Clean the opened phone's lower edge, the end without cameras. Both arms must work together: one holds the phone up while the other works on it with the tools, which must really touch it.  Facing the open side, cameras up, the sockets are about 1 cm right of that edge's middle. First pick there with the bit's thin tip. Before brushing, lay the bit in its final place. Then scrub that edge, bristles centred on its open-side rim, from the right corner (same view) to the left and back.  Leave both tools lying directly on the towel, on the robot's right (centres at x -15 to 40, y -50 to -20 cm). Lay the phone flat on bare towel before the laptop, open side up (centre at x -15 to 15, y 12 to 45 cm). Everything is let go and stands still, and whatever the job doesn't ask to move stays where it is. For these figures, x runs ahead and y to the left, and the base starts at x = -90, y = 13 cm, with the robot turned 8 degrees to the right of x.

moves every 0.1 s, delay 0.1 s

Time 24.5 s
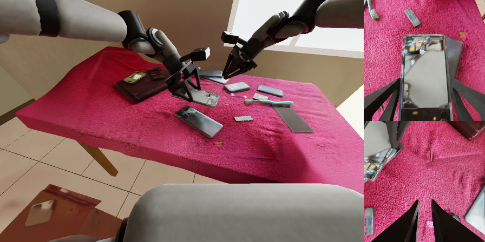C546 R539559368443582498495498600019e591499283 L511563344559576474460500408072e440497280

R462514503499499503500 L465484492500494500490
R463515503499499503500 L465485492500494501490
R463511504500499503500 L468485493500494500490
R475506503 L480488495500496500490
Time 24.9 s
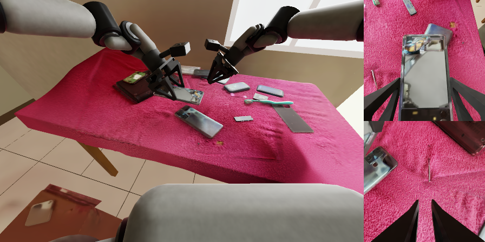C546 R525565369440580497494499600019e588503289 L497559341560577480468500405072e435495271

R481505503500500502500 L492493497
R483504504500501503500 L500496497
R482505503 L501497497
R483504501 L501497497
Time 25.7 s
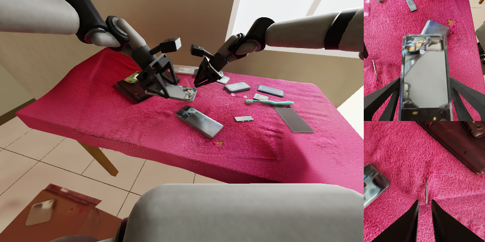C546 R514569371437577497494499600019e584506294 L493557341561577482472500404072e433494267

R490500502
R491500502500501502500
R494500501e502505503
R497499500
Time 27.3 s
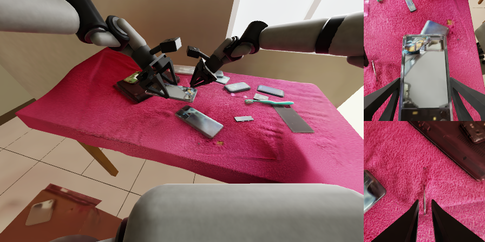C546 R510571372435576497495499600019e584509296 L493557340561577481471500404072e433494267

R500512499499498500500
R500511499
R501512499
R499510498
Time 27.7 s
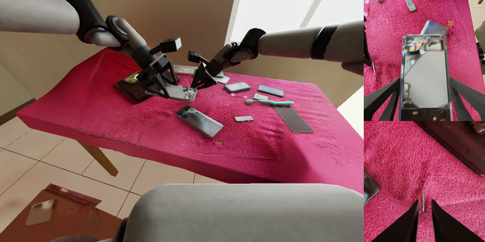C546 R511575372435576497495499600019e584511297 L493557340561577481471500404072e433494267

R499509498
R499507499
R499507499
R499505499
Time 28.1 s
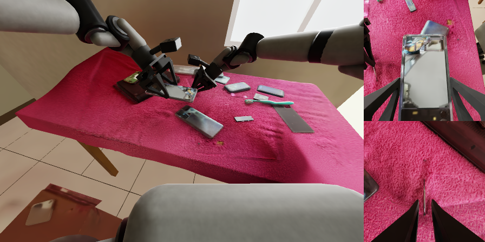C546 R511578372435576496494500600019e584512298 L493557340561577481471500404072e433494267

R499505499
R499504499
R499505499
R499505499
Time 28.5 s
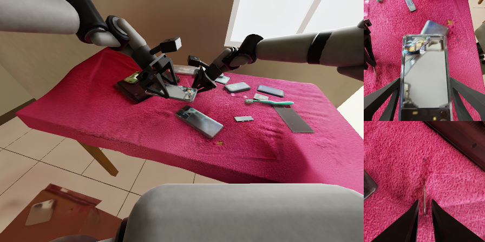C546 R511578372435576496494500600019e584513298 L493557340561577481471500404072e433494267

R499504499
R499504499
R499504500
R499504499
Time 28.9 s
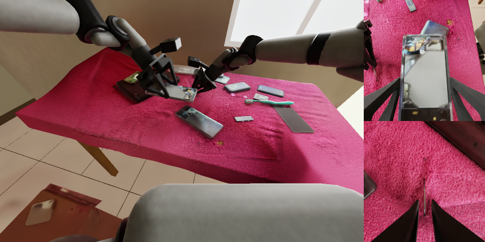C546 R511579372435576496494500600019e584513298 L493557340561577481471500404072e433494267

R499502499
hold
hold
R499500499500500500480
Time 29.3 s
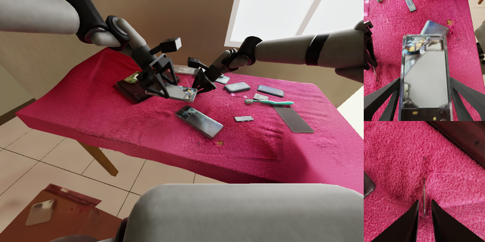C546 R511580372435576496494500600019e584513298 L493557340561577481471500404072e433494267

R500499500500500500480
R499498500500500500492
hold
hold
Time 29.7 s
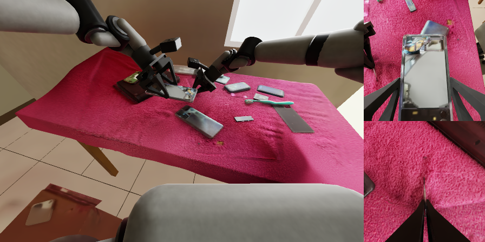C546 R511580372435576496494500600003e584513298 L493557340561577481471500404072e433494267

hold
R500491499 L506498505503500501490
R501482499 L511496511506500503490
R506472499501501501497 L517494518509499505490
R510468497501502501497 L520492523511499505490
R524472496502505502497 L520491522511499504490
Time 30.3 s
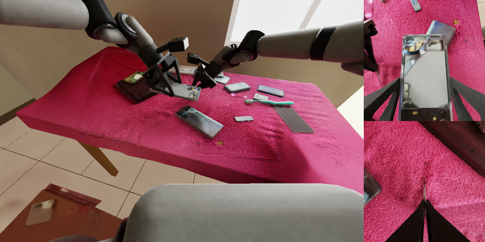C546 R511574371435576497494499600003e585510296 L498556344558581486472504404072e436493269

R533476495503507503497 L518493520510499504490
R531484496503507503497 L513494516508499504490
R532488496503507503497 L512493516508500503490
R532488493504507504497 L513493517508500503490
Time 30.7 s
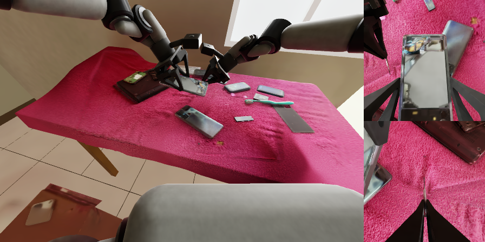C546 R522567369433574504502496600003e592506288 L504555350553585495471512405072e440491272

R537487492504508504497e526496471 L514493517509499503490
R541487494504509504497e525497470 L515492517509499504490
R539486494505508504497 L515492517509499504490
R538487493505508504497 L515491517509499503490e508499508
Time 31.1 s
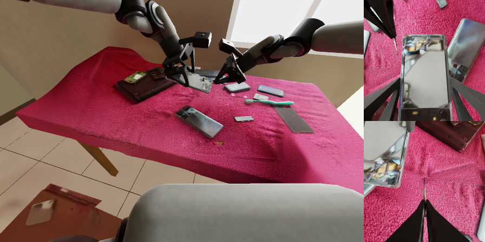C546 R533563367430570513510492599003e600504279 L508554355549587502471518406072e443490275

R523493494502505503497 L509494511506500502490e502501505
R520491496502505502497 L509495511505500501490
R518490496503504503497 L508499512505499502490
R521490495503505503497 L511498513506499502490
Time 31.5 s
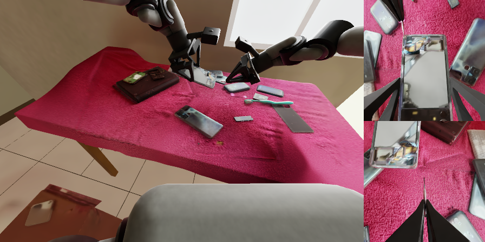C546 R544560364429567522518488598003e605503271 L513551360545589510471525408072e446490277

R522492497502505502497 L510495512506500502490
R511494497501503502497 L505496509504500501490
R503494498 L505495509505499501490
R500495498501501501497 L506494511505499501490
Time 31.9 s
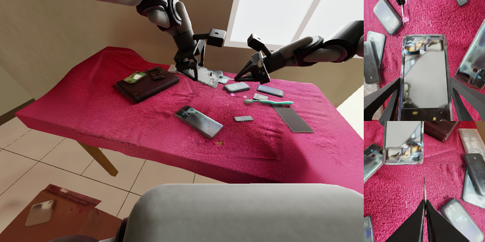C546 R550559364429565527524486596003e607502266 L516552362543589513470528409072e449490279

R501494499 L507494511505500501490
R502494500501502501497 L507493509505500501490
R502495500 L506494509505499501490
R501495499501502501497 L506494510505499501490
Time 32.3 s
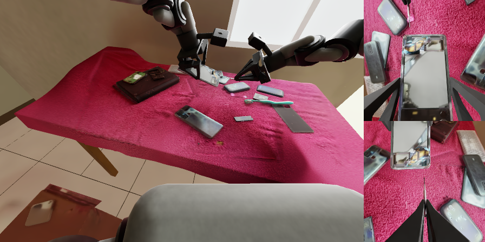C546 R550558364428564528525485596003e607502265 L518551365541590517470531410072e451489281

R501496499 L506494510505499501490
R501496499 L504494507504500500490
R502497499 L502494505503500500490
R502497499 L500494504
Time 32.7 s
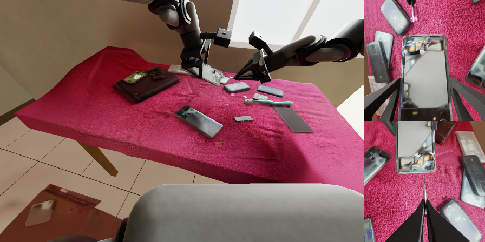C546 R550557364428563529526485595003e607502265 L519551366539590519470532410072e453489281

R502498499 L500494504
R501498499 L500495504
R500498499 L500495504
L500496503
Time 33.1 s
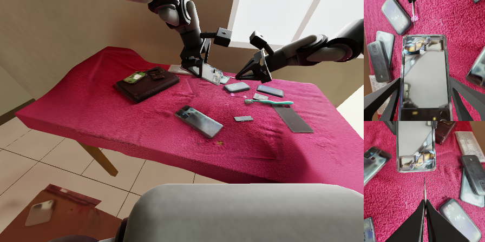C546 R551557363428563530526485595003e607502264 L519551367539590520470533411072e453489281

L501497502
L501498501
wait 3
R498501501
R495502502
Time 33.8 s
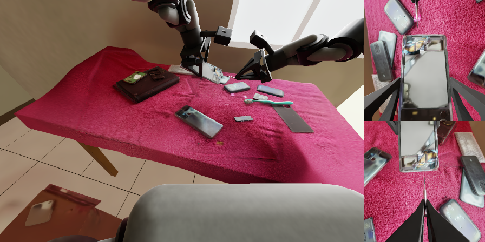C546 R551556363428563530526484595003e607502264 L519550367539589521470534411072e453489281

R493502502
R492501501
R491500501
R492500501
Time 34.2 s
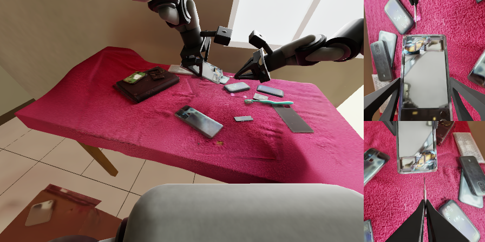C546 R550557364429563531527484595003e607502265 L519550367539589521470534411072e453489281

R494499501
R496499501
R497499500
R497499500
R497499500
R497499501
R497499501
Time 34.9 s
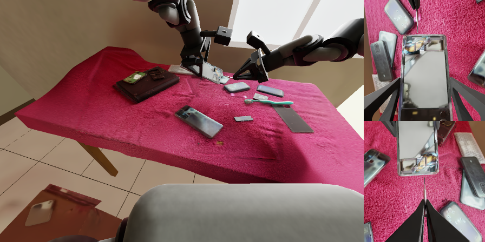C546 R549557364429563530527485595003e607502265 L519550367539589521470534411072e453489281

hold
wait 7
R501498502
R501497503
R501497504
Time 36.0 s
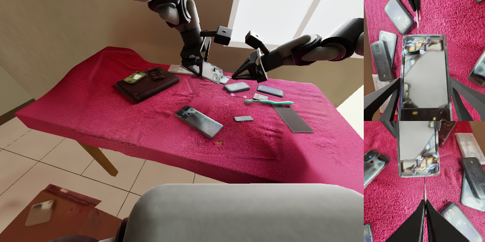C546 R548557365429563530527484595003e606502266 L519550368539589522470535411072e453489281

R501497504
R500499500
R499501496
R499502494
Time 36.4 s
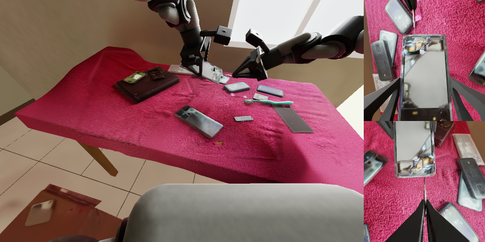C546 R548556366429563531527484595003e606502266 L519550368539589522470535411072e453489281

R497503492
R497504492
R498503493
R500501497
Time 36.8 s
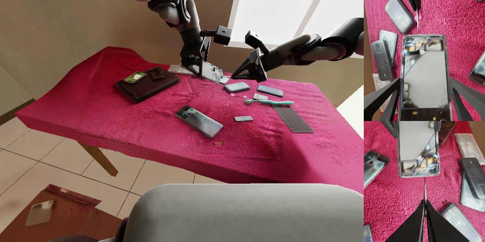C546 R547557364429563531527484595003e606502266 L519550368539589522470535411072e453489281

R501500500
R505500501
R508501501
R507500500
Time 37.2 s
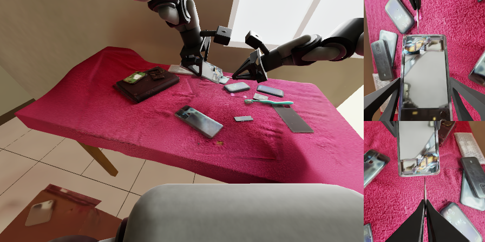C546 R548557364429563531527484595003e606502265 L519550368539589522470535411072e453489281

R507501499
R502500499
R499499500
R497498500
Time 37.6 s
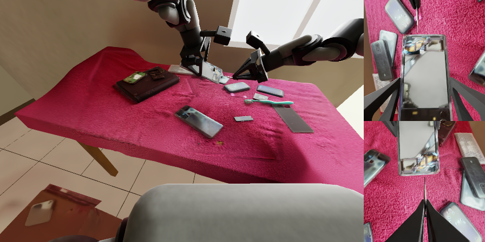C546 R548557364428563530527485595003e606502266 L519550368539589522470535411072e453489281

R497498500
R499499502
R500498503
R503500500
R506501497
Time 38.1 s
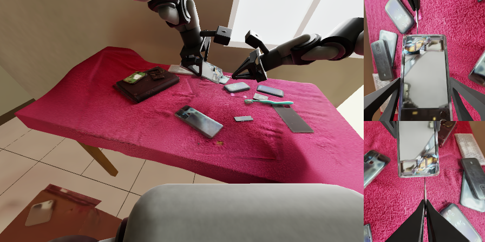C546 R548557365428563530526485595003e606502266 L519550368539589522470535411072e453489281

R506501497
R506502497
R505502497
R502501497
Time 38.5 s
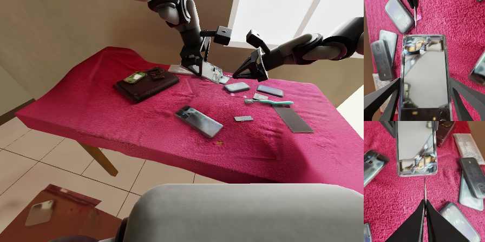C546 R549556365428563531527484595003e606502266 L519550368539589522470535411072e453489281

R498501498
R497501498
R497501498
R499502499
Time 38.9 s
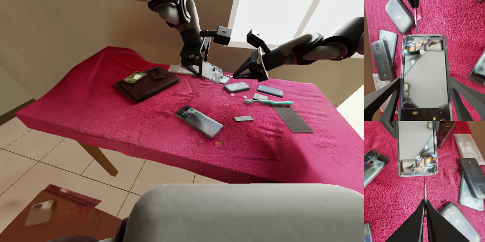C546 R548556365428563530527484595003e606502265 L519550368539589522470535411072e453489281

R499501499
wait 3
R507502497
R513503495
R525506493
R534507491
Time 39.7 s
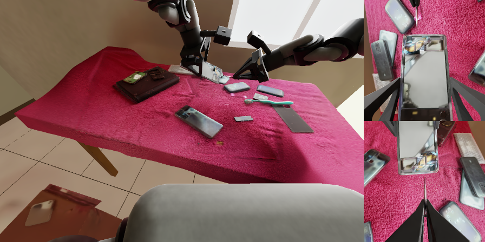C546 R550556364428562530526484595003e607502265 L519550368539589522470535411072e453489281

R532509489499497499497 L499499498496498497490
R527510488497495497497 L499498496491496495490
R523509486496491496497 L498497494486494493490
R524509484497489496497 L494499496484492493490
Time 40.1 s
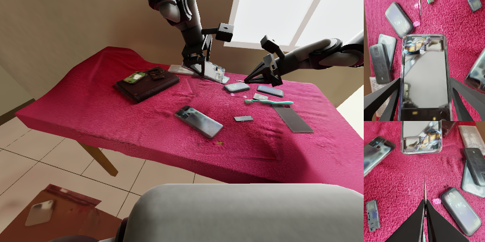C546 R559559360428565525520486597003e609503261 L521549366543589516473530408072e453489282

R528510484497490495497 L494499495483492492490
R528509484496490495497 L495498494484492492490
R526507485496489496497 L495498494484492492490
R526507485497489496497 L494498495483492492490
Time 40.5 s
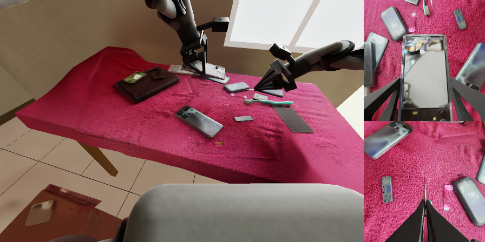C546 R568563353429570510504490599003e609504261 L520548363551586502485511402072e452491284

R526509484497489495497 L494497495483491492490
R526509484497490495497 L495498495483492492490
R524510486497491496497 L496497494484493492490
R522511487497491496497 L496497494484492492490
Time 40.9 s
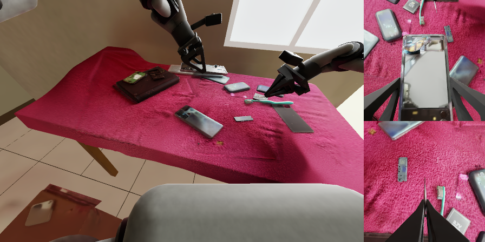C546 R577567348432574497489495599003e610505262 L519547361561579489496490401072e450494286

R518514489497493497497 L496498493483492492490e491510505
R513515492498495497497 L495497495483492491490e490510506
R508510495499497498497 L495499497489495494490
R504509497 L495501496490495495490
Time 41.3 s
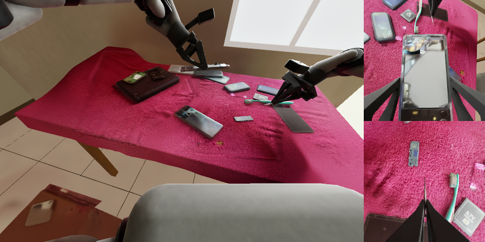C546 R583571344436576490482498598003e611507264 L519545359570568480503470405072e448496288

R503510498 L496499495488495495490
R504511498499498499497 L495498496489495495490
R503510499 L496498498490495495490
R503509498 L497498496489495494490
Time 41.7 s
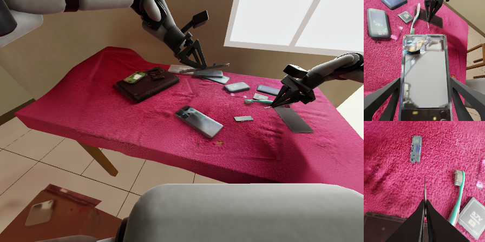C546 R584575344436576488480499598003e611508265 L518545357576561476506457410072e447498288

R502509498 L496497496489495494490
R503509500 L495497496487494493490
R502509500 L496496496486493492490
R502507499 L496497497489495494490
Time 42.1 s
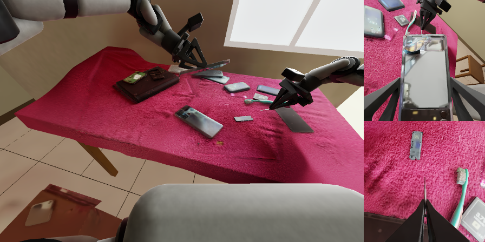C546 R584577344436576488480499598003e611509266 L518544355582550473508443418072e446500289

R502504499 L496499499495497498490
R503503499 L498498500
R502503498 L498498500
R502502498 L498499501
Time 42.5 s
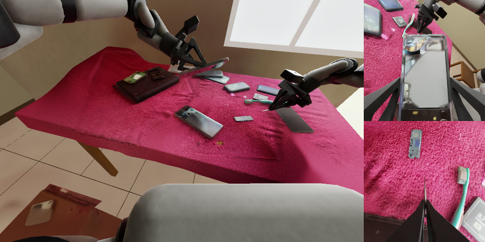C546 R584578344436576488480499598003e611510266 L517544354585546473509437423072e445501289

R502502498 L498499501
R502501499
R502501499
hold
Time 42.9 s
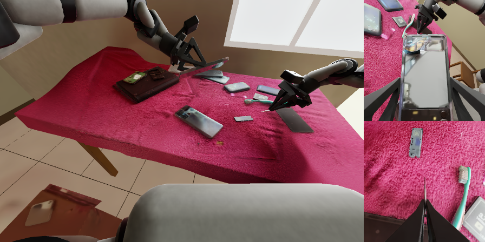C546 R584579344436576487479499598003e611510266 L517544354585546473509437423072e445501289

hold
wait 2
R500500500500500500523
R500500500500500500523
R500499500500500500518
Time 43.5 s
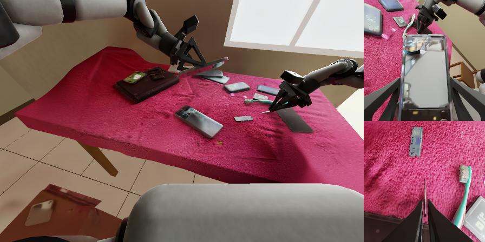C546 R584579343437576487479499598015e611510266 L517544355585546473509437423072e445501289

hold
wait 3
R500490500
R500481500
R498474505500502500500
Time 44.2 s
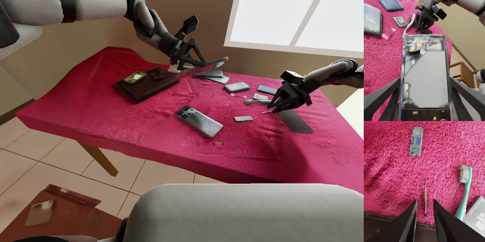C546 R584578343437576487479499598025e611510266 L517544355585546473509437423072e445501289

R496472509500505500500
R491480518501508501500
R488487522501510501500
R489493521501509501500
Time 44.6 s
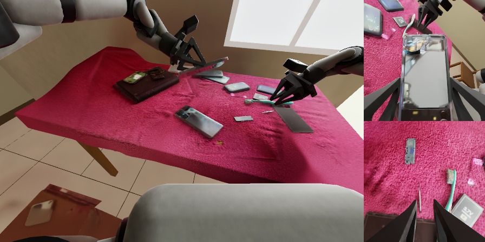C546 R584571347437577492487500599025e610507265 L517544355585546473509437423072e445501289

R488495518501507501500
R490495516501506501500
R492496514501506500500
R493496512501505500500
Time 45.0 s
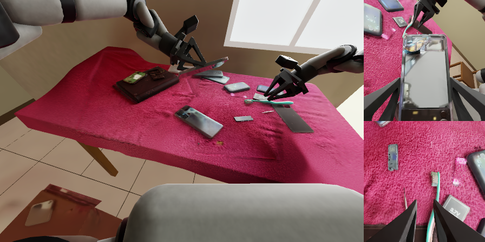C546 R581571353436577498497500600025e609507267 L517544355585545473509437423072e445501289

R494495510501504501500
R493496509500503501500
R493497509500503501500
R493496510501504501500
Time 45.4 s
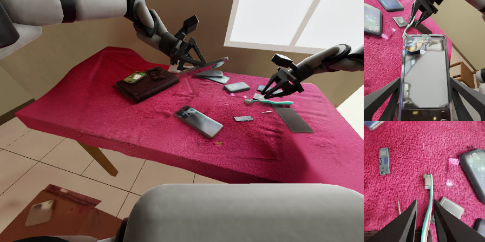C546 R579572356436577501502500600025e608507268 L517544355585545473509437423072e445501289

R496495509501503501500
R497495505
R497494503
R498495502
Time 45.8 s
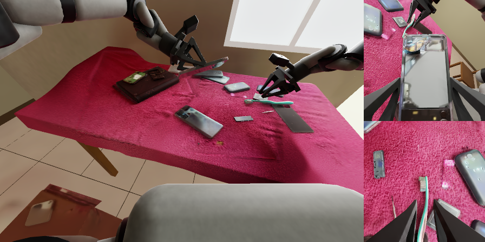C546 R578572358436577503504500600025e608507269 L517544355585545473509437423072e445501289

R498495502
R498495502
R498496502
R499497501
R499498501
